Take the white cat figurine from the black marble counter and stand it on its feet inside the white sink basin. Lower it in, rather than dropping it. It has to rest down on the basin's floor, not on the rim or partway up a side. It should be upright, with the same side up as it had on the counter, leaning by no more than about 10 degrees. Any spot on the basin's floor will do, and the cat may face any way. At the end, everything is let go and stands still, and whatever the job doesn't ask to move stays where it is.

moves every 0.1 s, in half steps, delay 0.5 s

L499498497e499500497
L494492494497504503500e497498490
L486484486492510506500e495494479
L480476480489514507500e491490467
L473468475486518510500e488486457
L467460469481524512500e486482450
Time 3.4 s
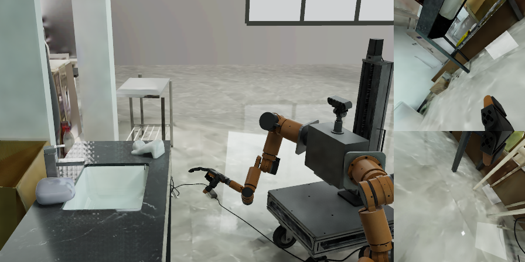C520 R507818849437568462548495412150e609791886 L616850615428539443442511580151e708795634 E500512

L463450466478528513500e481476440
L460442464476530513500e479470435
L458436462472534513500e476462430
L458430462469538515500e474454425
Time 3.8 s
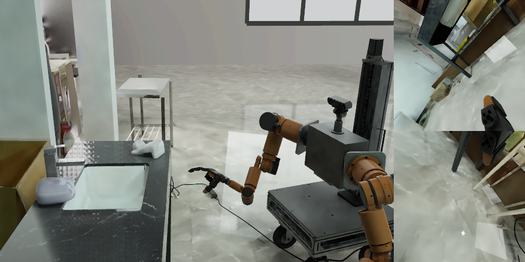C520 R507818849437568462548495412150e609791886 L611845611420530448450514585151e706792627 E500512

L460424464469540515500e473444422
L460418464467544514500e469434421
L464412464464546511500e466424422
L468406465462546510500e466414424
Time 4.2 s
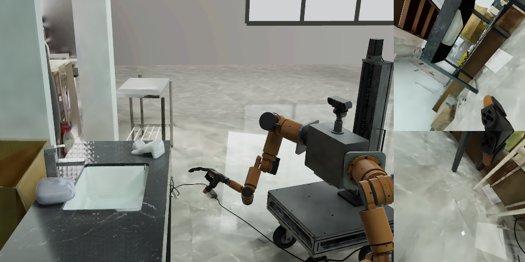C520 R507818849437568462548495412150e609791886 L603832604407512465469526591151e702786614 E500512

L474404467462548510500e468406429
L479402469461548507500e468394435
L485398469461548503500e468384442
L492394468460548500500e466376452
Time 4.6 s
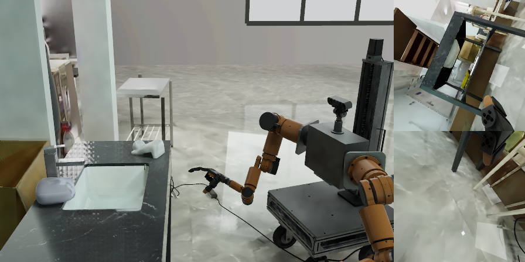C520 R507818849437568462548495412150e609791886 L595817597400498492492544589151e697775600 E500512

L499390468458548500500e471370462
L506388470456546497500e475364474
L513386469458544493500e478358486
L519384471457542489500e481356500
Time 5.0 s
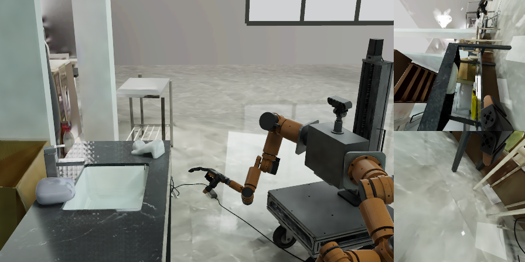C520 R507818849437568462548495412150e609791886 L590794590407496536523570567151e689750584 E500512

L523380472455540488500e486352514
L529370472458536487500e495356526
L536368477459532485500e499362538
L540368483459530485500e504366548
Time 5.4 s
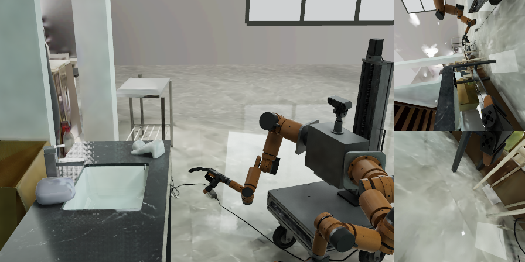C520 R507818849437568462548495412150e609791886 L591770584426514566543585530151e683722579 E500512

L545366486459528483500e508374560
L550366492460524481500e511382570
L551366499462520482500e515392577
L555370507464516483500e517402583
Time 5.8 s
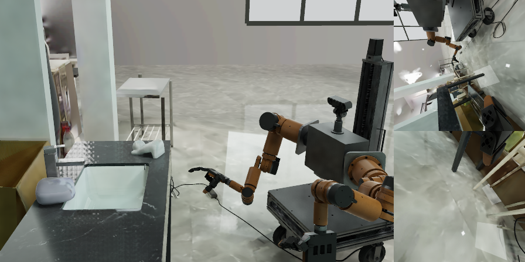C520 R507818849437568462548495412150e609791886 L597747580447540575554584493151e681695582 E500512

L557374514466512483500e520414586
L556378520467510484500e521424590
L556384527470508483500e521436590
L557392531472506484500e521446588
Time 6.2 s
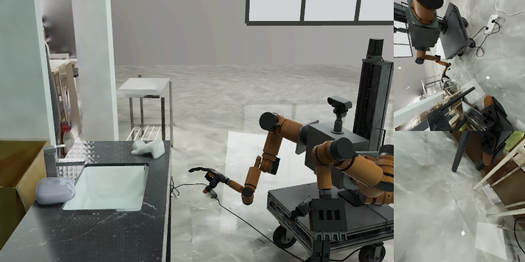C520 R507818849437568462548495412150e609791886 L607718578471567568560568458151e683669595 E500512

L556402535473506486500e525456583
L553412536474504489500e526464577
L549422536478502490500e521472573
L545432535483500489500e516480567
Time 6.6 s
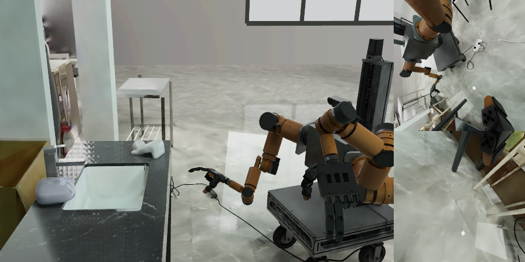C520 R507818849437568462548495412150e609791886 L620692581488585551562547437151e687651613 E500512

L539442533484500492500e513484558
L532454530486500493500e515488548
L527464525489500494500e509492539
L519476517492500497500e507496528
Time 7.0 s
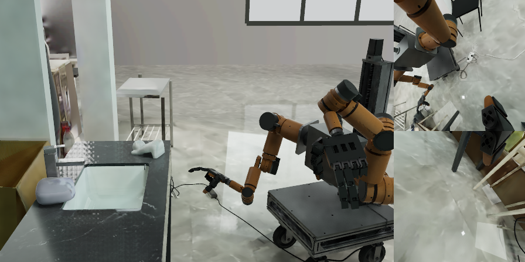C520 R507818849437568462548495412150e609791886 L632672588499594534563526427151e692642630 E500512

L509486510e505498515
L502494505e500500506
hold
hold
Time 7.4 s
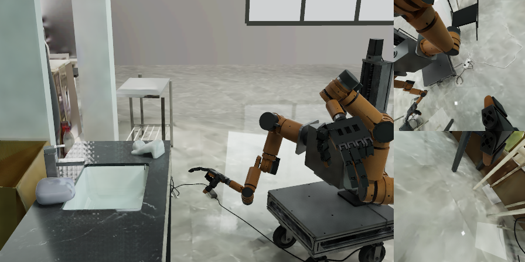C520 R507818849437568462548495412150e609791886 L641660596507597522565513425151e695639642 E500512

hold
hold
B505498496
B510497491
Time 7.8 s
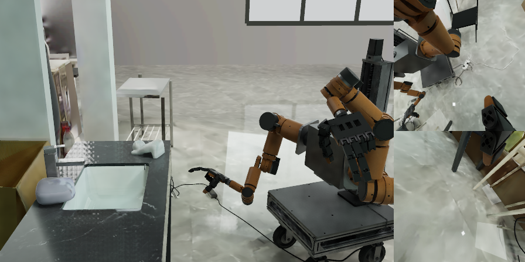C520 R507818849437568462548495412150e609791886 L642658597507598521565512425151e696638645 E500512

B515496486
B519495483
B520494480
B521493479
B521493478
B521493478
B522493477
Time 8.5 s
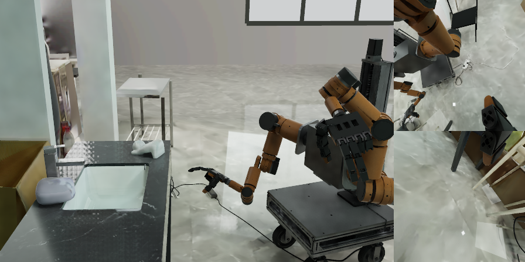C520 R506818852437568463547495412150e608791887 L637658598507598521564512424151e692638645 E500512

B522493477
B522493477
B522493477
B521494477
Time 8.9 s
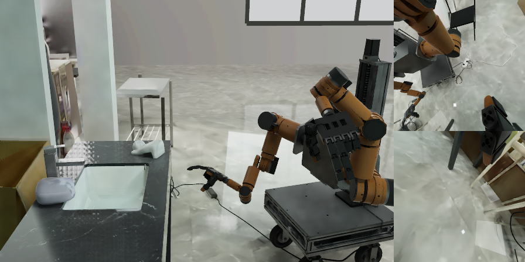C520 R504818858436568465544495410150e607791890 L627658599508598520561512422151e683638645 E500512

B521494477
B521494477
B521493477
B522493477
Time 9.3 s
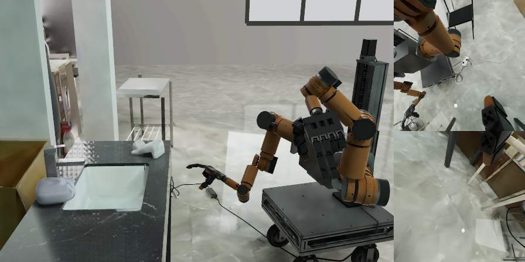C520 R502818864435568467541495409150e606791893 L617658602508598520559512420151e674638645 E500512

B517495482
B517495482
B517495482
B519494481
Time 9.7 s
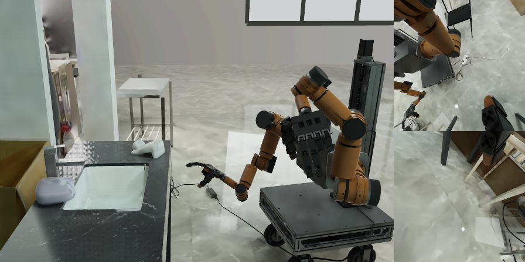C520 R500818870434568469538495408150e605791895 L605658604509598520556512418151e665638646 E500512

B521493479
B522493478
B522493478
B522494477
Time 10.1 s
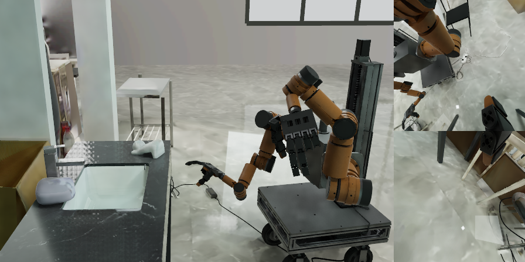C520 R498818877433568471535495406150e604791899 L595658608510598520553512416151e655638647 E500512

B521494477
B521494477
B521494477
B522493477
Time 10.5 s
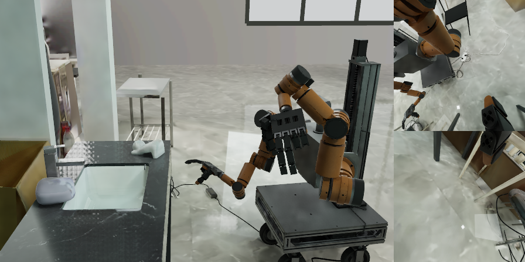C520 R496818882432568473532495405150e603791901 L586658610510598519551512415151e647638648 E500512

B517495482
B517495482
B517495482
B519494481
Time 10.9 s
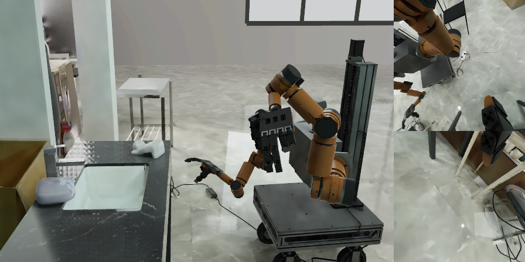C520 R495818889431568476529495404150e602791904 L575658614511598519548512413151e638638650 E500512

B521494479
B522494478
B522494478
B522494477
